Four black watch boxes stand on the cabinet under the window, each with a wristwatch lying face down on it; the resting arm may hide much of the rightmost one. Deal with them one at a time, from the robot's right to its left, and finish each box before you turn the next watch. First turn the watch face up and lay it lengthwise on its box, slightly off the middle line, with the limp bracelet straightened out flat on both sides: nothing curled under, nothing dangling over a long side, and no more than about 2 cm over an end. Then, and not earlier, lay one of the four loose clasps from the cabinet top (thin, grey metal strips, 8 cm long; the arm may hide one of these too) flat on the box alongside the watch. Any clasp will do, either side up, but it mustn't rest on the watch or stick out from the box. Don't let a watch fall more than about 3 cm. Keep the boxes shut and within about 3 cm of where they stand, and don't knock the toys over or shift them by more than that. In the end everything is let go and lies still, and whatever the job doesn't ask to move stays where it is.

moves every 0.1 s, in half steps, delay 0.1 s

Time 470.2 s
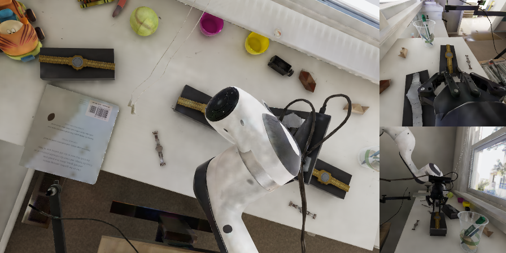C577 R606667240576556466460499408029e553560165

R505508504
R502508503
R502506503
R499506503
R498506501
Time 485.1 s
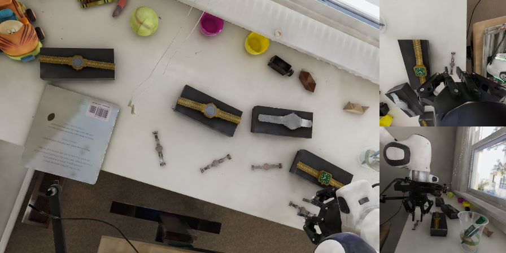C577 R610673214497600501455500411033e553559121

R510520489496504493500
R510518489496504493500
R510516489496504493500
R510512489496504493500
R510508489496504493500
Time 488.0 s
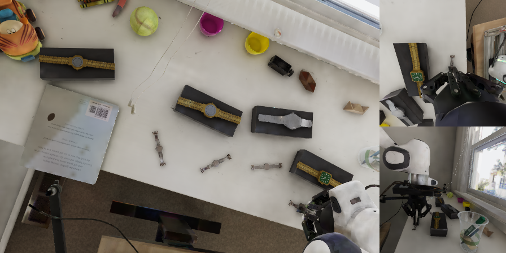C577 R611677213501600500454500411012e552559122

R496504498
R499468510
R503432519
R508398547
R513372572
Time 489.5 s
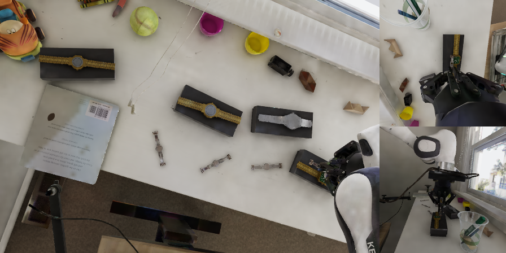C577 R617663240501600498456499410012e559557143

R497506525
R497506518
R497504514
R496502512505500504490
R496504509505502504490
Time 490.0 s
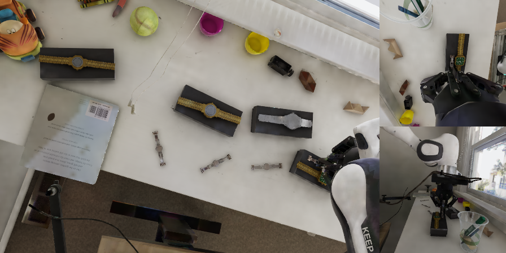C577 R618666241502600497456498410012e560557147

R497506507505502504490
R497504507505502504490
R496500509505502504490
R495496510507500503490
R495492510507500503490
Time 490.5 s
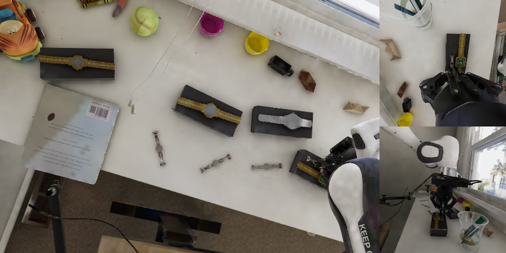C577 R619668241502600497456498410012e560557148

R495492510507500503490
R495492510505502504490
R495492508505502504490
R496492505
R499492503
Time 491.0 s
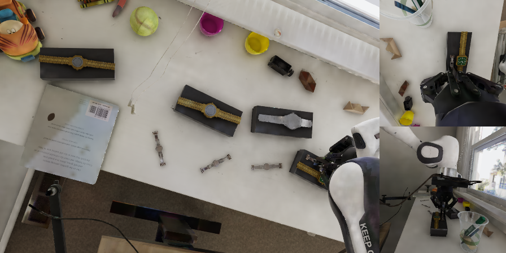C577 R618668242500600499456499410012e560557148

R500492500
R500494500
R500494500
hold
hold
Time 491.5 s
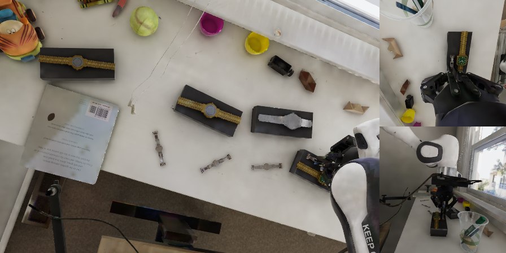C577 R618667243500600500455500411012e560557148

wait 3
R499506498
R499510498
R499510498500500500514
R499510498500500500510
R499510498500500500510
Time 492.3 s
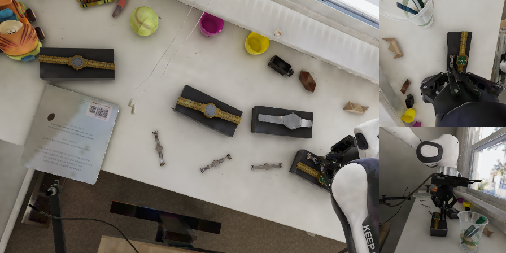C577 R618667243500600500455500411017e560557148

R499510498
R499510498
R499510498
R500508500
R501506502
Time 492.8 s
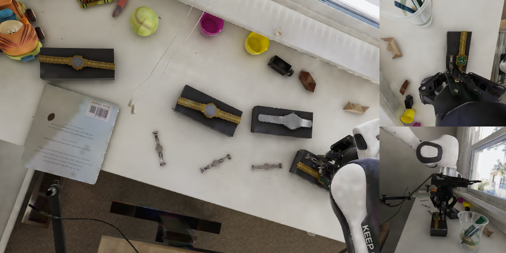C577 R618668242500600500455500411022e560557148

R501504502
hold
hold
R501476502498510497500
R501450502497520495500
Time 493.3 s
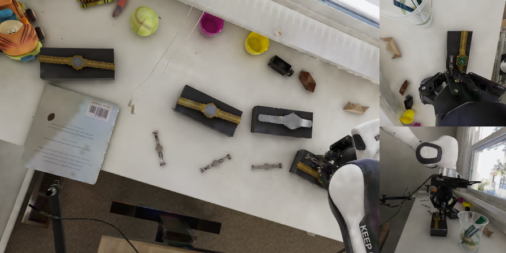C577 R618668242500600500455500411022e560557147

R503434501495536492500
R500424496491546489500
R499422491488552489500
R499424487484554486500
R502426485483556487506
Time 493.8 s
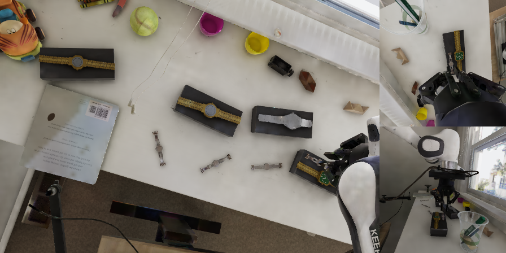C577 R618660244502600499437501422022e559557146

R505428485481558486506
R505428485481558486505
R508430486481558486500
R509430487480558487500
R510432489478558488500
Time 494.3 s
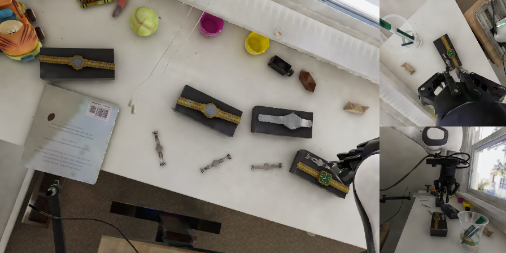C577 R617649243504600492416499446028e558557146

R511438495478558488500
R513442501476558489500
R513450509476558489500
R511454514475558490500
R508460521476560492500
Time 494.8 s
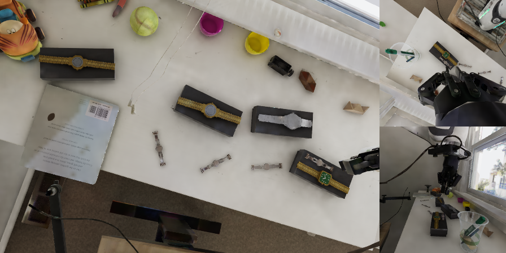C577 R617640243502598482403498477028e559557151

R505462527477560493500
R503468534477560498500
R501472539477560498500
R500476545478560499500
R500480549478560499500
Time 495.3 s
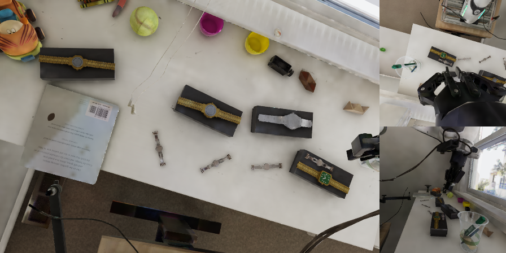C577 R617635248496596473400498509028e562560163

R500486552478560502500
R501488554478560502500
R502494551479562504500
R502498548479560504500
R501502542479560504500
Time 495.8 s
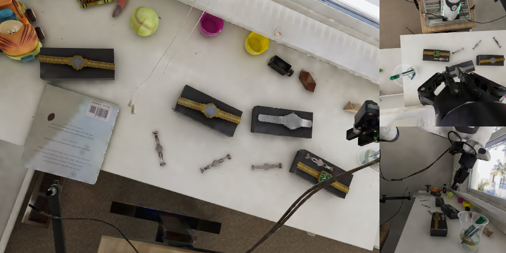C577 R616635257482593469409496542028e568566177

R500504538477560505500
R500510531478560507500
R500514526478560507500
R500520519479558508500
R497524514479558508500
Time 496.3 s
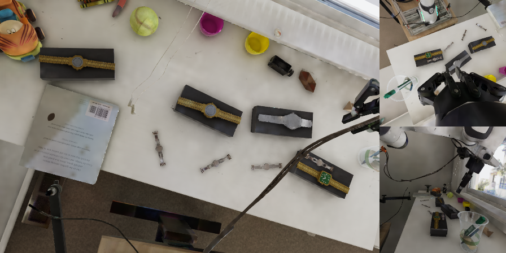C577 R617639264466590471429495570028e574573186

R495530508480558510500
R493534504480558510500
R493538500483558511500
R491544496483558511500
R490548495486560511500
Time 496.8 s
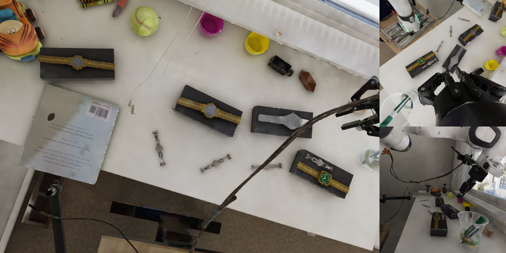C577 R617646267451585480456496590028e578577189

R487548494486560511500
R486544492489556512500
R482536490489550512500
R478526488489544509500
R478510488490532506500
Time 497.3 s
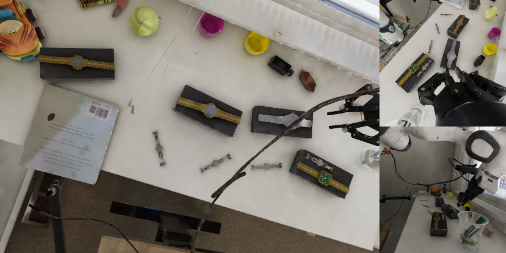C577 R619657268440580494485496599028e580576187

R475504487492526505500
R476500489492524505500
R477502491493526507500
R479506490493526507500
R479508490493526507500
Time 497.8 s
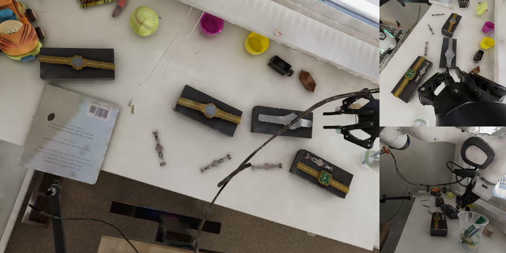C577 R618660268438578502499497600028e579575186

R481504488492522505500
R479498490493516504500
R479492490492512503500
R479488490492510503500
R480486491492508503500
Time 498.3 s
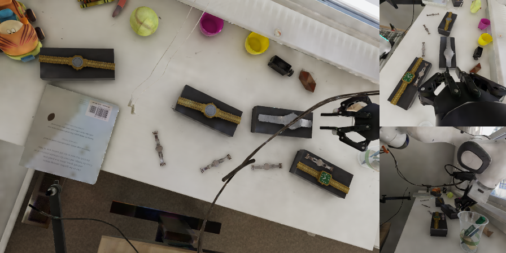C577 R618663268436577507507497600028e579574184

R480488491492508503500
R481490493494506502500
R485492495
R489496498
R494500499
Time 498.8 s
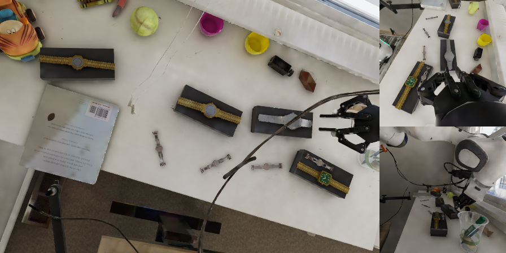C577 R616661267436576507511499599028e578572183

hold
R504506500
R504504500
R504504500
R504502500
R504502500
R504502500
R504502500
R504502500
R504502500
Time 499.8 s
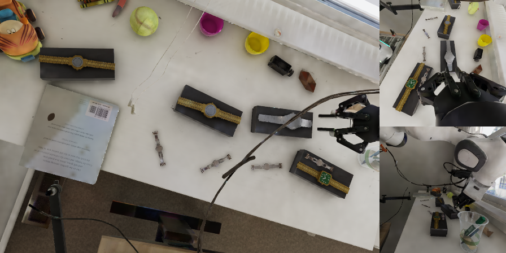C577 R615661267436576507511500599028e578572182

R504502500
R504502500
hold
R488506503
R477512505500498500500
R467516504
R469516500
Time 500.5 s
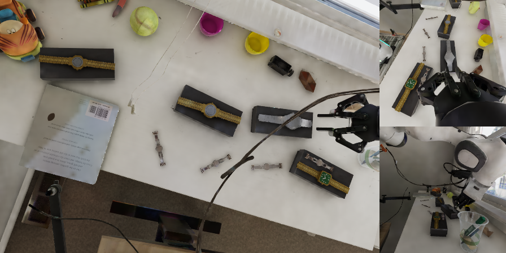C577 R614662267436577507510500599028e577572182

R477518498
R485518495
R491512494
R493514493
R494514494
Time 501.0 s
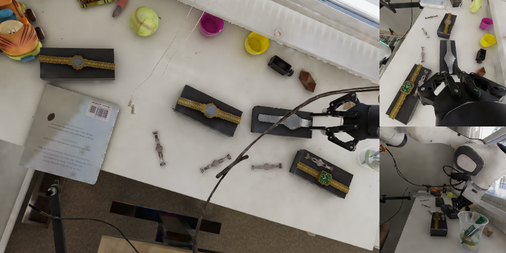C577 R612665268436577506510500600028e577572183

R494516494
R495516496
R493518497
R493518497
R493514497
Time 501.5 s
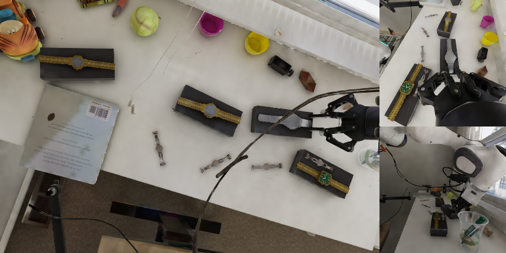C577 R612666267436577506511501599028e577572183

R493510497
R494508499
R494508499
R494508499
R494508499
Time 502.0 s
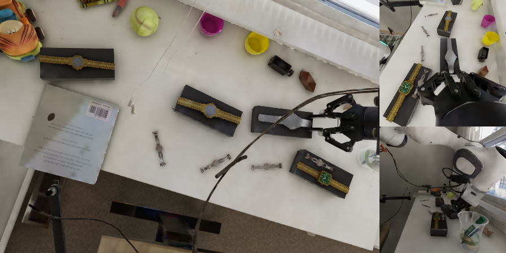C577 R612667267436577506510501599028e577572183

R494508499
R494506499
R494504499
R494500499
R494500499501500502472
R494500499501500502472
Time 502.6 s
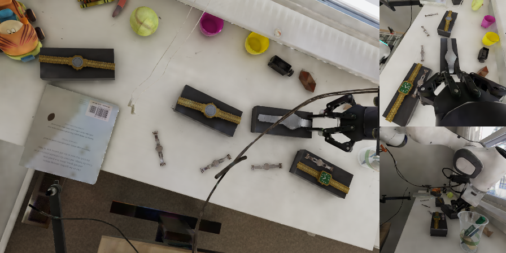C577 R612667267436577506510500600027e577572183

R496500498501500502475
R496500498500500500484
R496500498500500500484
R496500498500500500484
hold
hold
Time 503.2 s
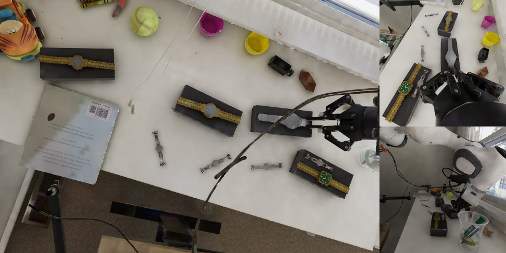C577 R612667267436577506509500600016e577572183

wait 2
R496492498
R496486498
R508460495499500491490
R521434492498500482490
R538418485496502467490
R550408482496504456490
R557406481494504449490
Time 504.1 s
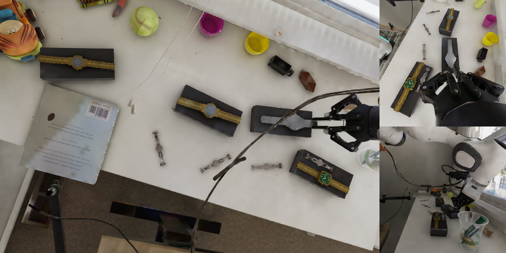C577 R615662266443582505507500600016e574570180

R555408479493506448490
R554414477493506448490
R554420477495508447490
R556422476496508448490
R555422475496508448490
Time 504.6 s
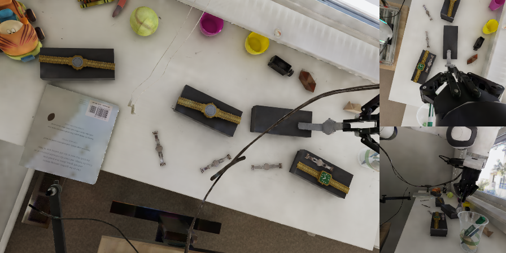C577 R625649264473596502507500600016e568564171

R538438478496508464490
R521456484498508478490
R511474491500508488490
R510484494500506493490
R508486495500506496490
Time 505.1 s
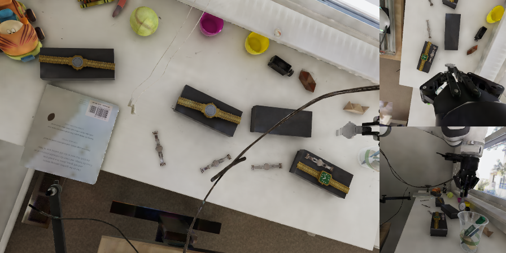C577 R630642262490600501507500600016e565561165

R508484495500506496490
R507482496501506497490
R505484497
R502488499
R502494499
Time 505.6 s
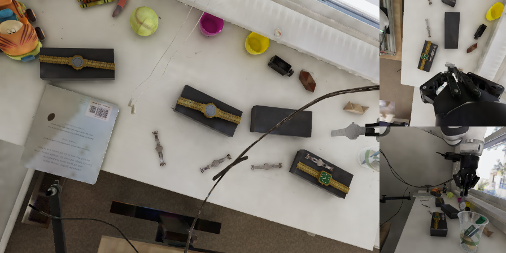C577 R631640261492600501510500600016e565561164

hold
hold
hold
hold
hold
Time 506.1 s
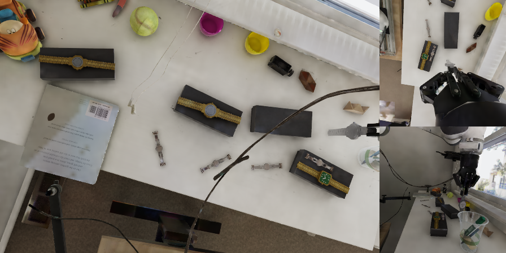C577 R631639261493600502510499599016e565560163

hold
hold
hold
hold
hold
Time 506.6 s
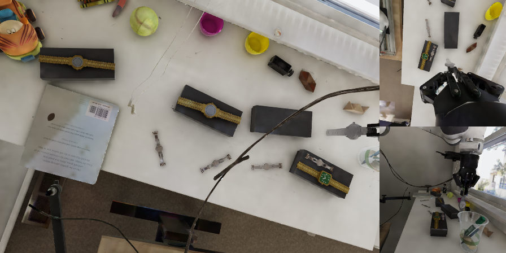C577 R631640261492600501510499599016e565560163

hold
hold
hold
hold
hold
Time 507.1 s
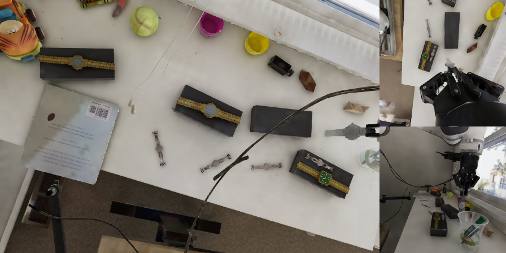C577 R631640261492600501510500599016e565560164

R473498505498500489490
R443498507498500478490
R437498509498500478490
R415496508502500473490
R409496503505500471490
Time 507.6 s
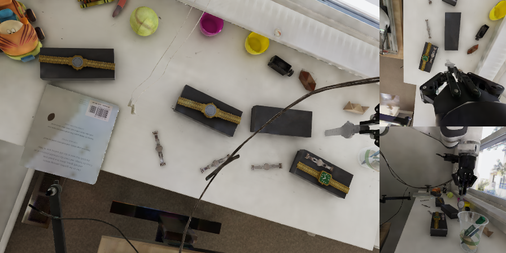C577 R626640263500600497509503600016e563560162

R424498496506500475490
R426494495505500471490
R432490493505500466490
R437486495504500462490
R439482496506498461490
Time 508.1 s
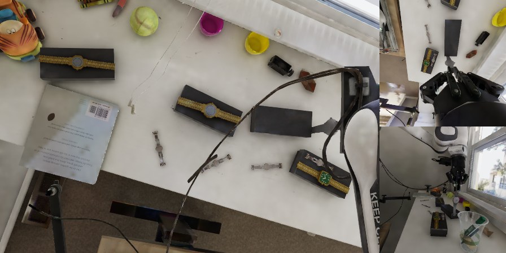C577 R613638264519598494510504599016e558558156

R439492496505498459490
R439504496505498459490
R434526497504498462490
R431542496504498465490
R433562495503496472490
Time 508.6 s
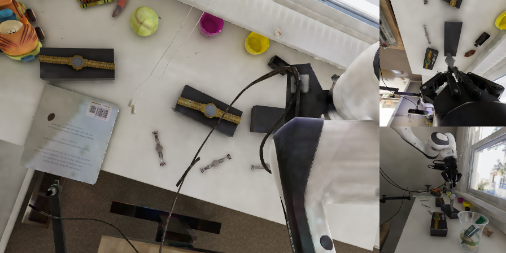C577 R603637265544589493511503599016e554557152

R437572497503496479490
R454562498504496488490
R462560503505496492490
R467554504505496492490
R467552504505496492490
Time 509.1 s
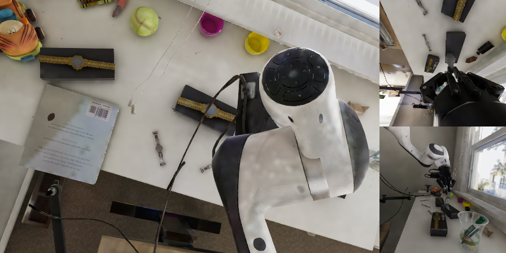C577 R593646264555583492511502599016e552557154

R465548505506496494490
R471540507505496497490
R476542503
R482542502
R484542501
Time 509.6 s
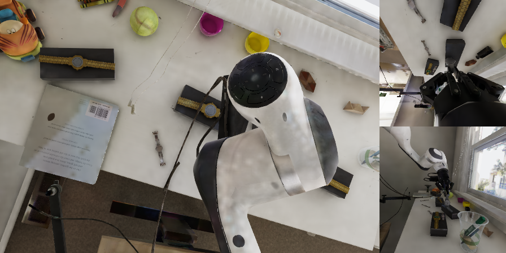C577 R589651265558581492511501599016e551558156

R482538502
R481534503504494500490
R479532504504494500490
R481526503504494500490
R485522502503494501490
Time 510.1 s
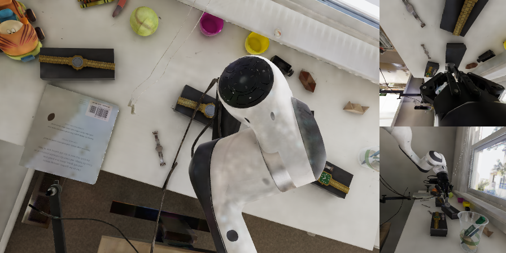C577 R588655265559581492512502599016e551558158

R489516502504496502490
R489514502504496502490
R489514502504496502490
R489514502504496502490
R491512501
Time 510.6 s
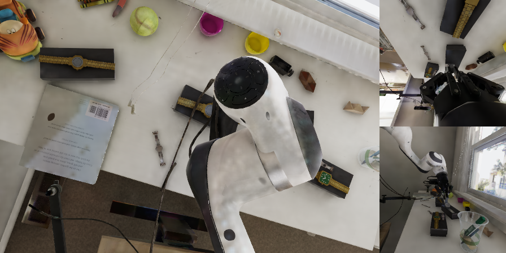C577 R587656265559580492511501599016e551558158

R494508499
R499504498
hold
R503496498
R502496496
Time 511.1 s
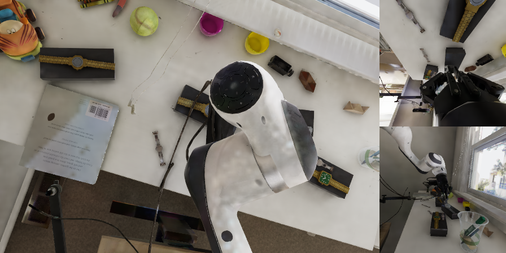C577 R586658266558581494510500600016e551558158

R501496497
R500496496
R500496496
R501498497
R499498498
hold
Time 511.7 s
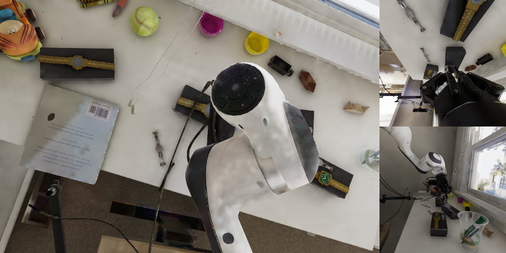C577 R586657265558581494510500600016e551558158

hold
R496508500
R491516501
R489520502
R488524503
R492518505500500500516
R494514506500500500516
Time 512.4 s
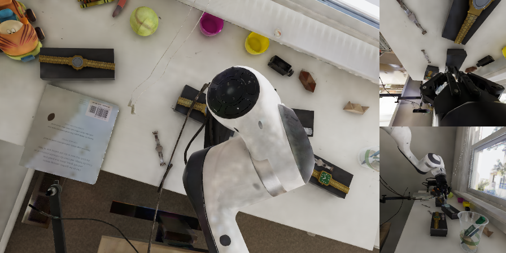C577 R585659265559581495509500600016e551558157

R494514506500500500516
R497512507500502500508
R497510507
R498510508
R498508508
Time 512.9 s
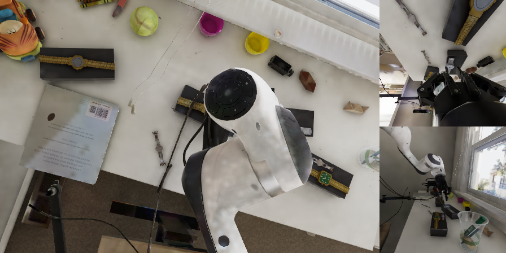C577 R585660264559581495509500600032e551558158

R498508508
R500504507
R500500507
R502496506
R505478490501498509500
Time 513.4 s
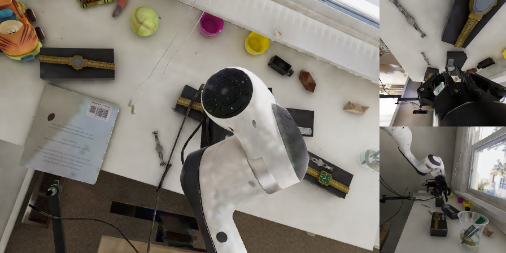C577 R584661265558581494509500600032e551558158

R510460470502496518500
R514462444501492532500
R514466418502490544500
R516480398503488550500
R514494387503486553500
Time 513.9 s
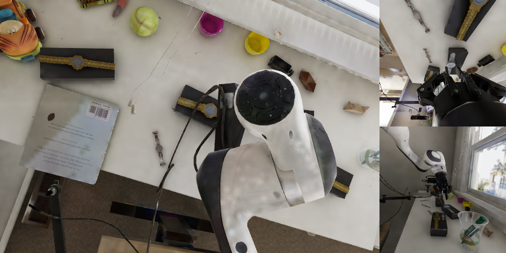C577 R587657262548587496508500600032e552557152

R505516392504484554500
R499532401504484554500
R493554417504484554500
R489564431504484552500
R485554450504488540500
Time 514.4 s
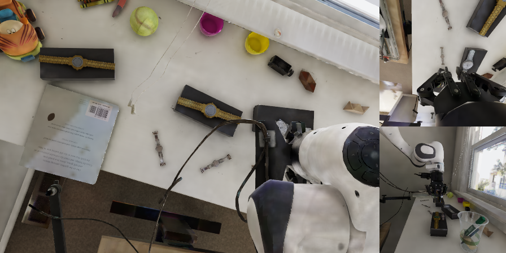C577 R591660246521598498502502600032e554557137

R482550464503490531500
R477542474504490526500
R477540482505492523500
R479538485504492521500
R481530488503494517500
